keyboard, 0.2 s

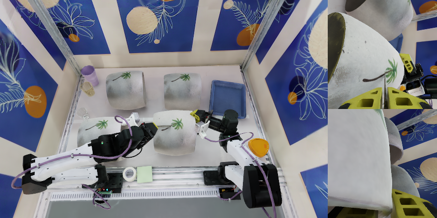R 119 785 420, -88 11 47, 10 -90 42, 10. L -56 710 323, 57 49 67, 53 -83 16, 4. Camera 988, -2 86 50, 100 2 0

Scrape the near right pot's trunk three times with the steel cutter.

R> x4 L> d12 r3 w5 j1 x4
